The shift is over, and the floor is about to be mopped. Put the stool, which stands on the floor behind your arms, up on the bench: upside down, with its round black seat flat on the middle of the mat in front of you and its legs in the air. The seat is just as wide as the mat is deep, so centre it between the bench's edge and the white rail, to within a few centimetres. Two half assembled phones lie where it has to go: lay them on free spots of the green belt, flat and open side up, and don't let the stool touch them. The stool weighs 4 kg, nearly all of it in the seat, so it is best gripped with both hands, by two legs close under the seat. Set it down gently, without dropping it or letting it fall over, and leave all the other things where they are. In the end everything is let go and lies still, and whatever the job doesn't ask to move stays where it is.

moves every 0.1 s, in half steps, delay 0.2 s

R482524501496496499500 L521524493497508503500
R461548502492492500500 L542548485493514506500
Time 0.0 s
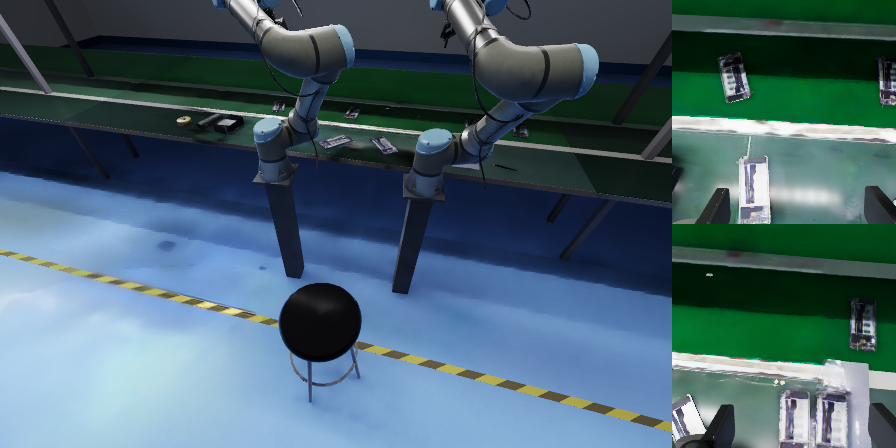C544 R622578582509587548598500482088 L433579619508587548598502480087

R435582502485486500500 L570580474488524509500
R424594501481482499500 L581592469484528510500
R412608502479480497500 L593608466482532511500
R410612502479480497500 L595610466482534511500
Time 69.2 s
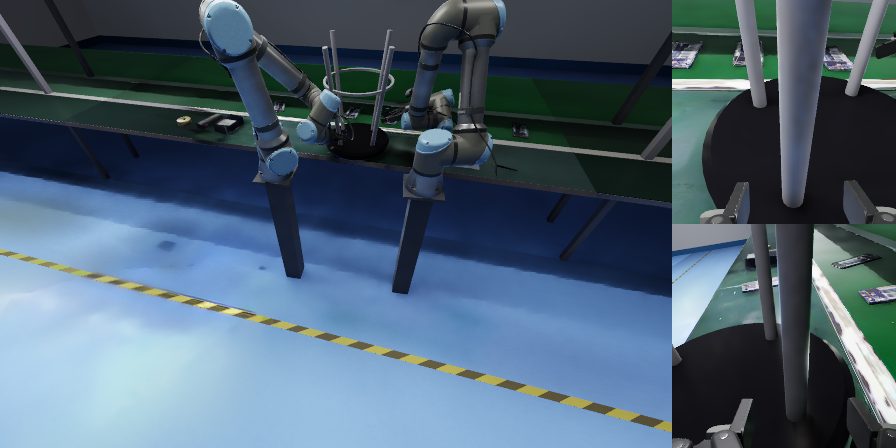C544 R557656599411539524531514594065 L500660560537548580592492462065

R514480497 L495486487
hold
hold
hold
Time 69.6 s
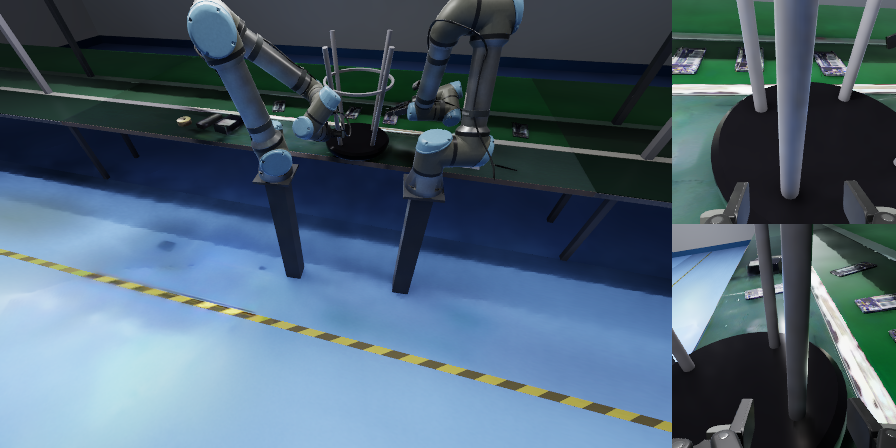C544 R562649597411539524531513594065 L498654556537547580592492462065

hold
hold
hold
hold
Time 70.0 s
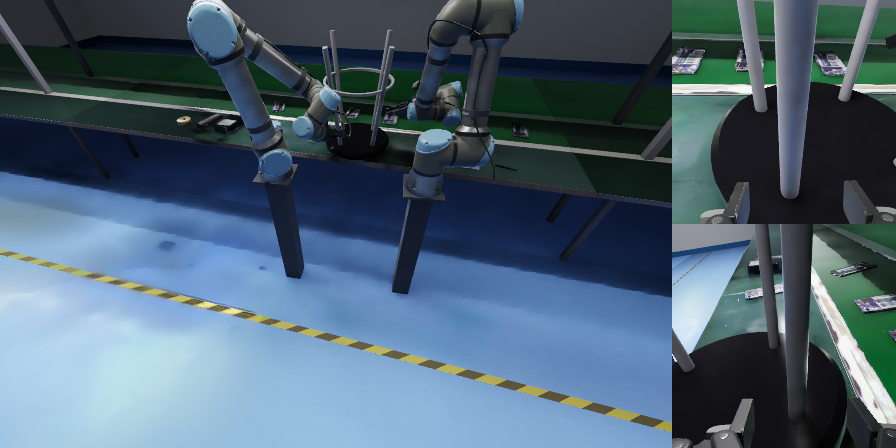C544 R562649598411538524531513594065 L498654556537547580592492462065

hold
hold
hold
hold
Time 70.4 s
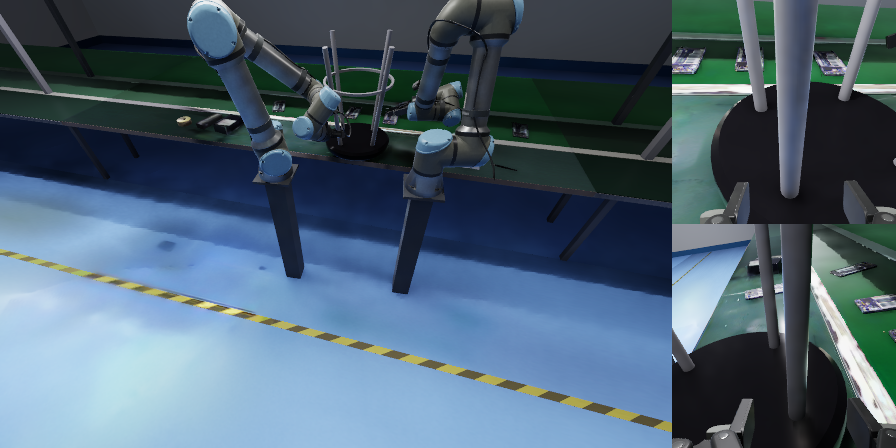C544 R562649598411538524531513594065 L498654556537547580592492462065

hold
hold
hold
hold
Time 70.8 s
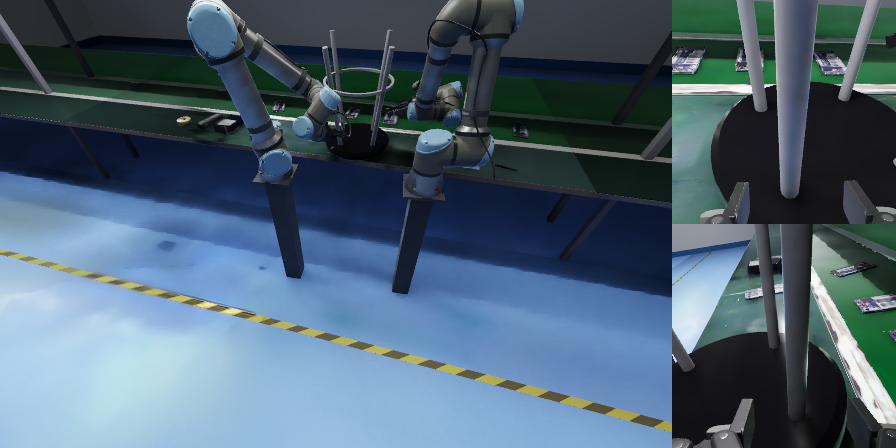C544 R562649598411538524531513594065 L498654556537547580592492462065

done
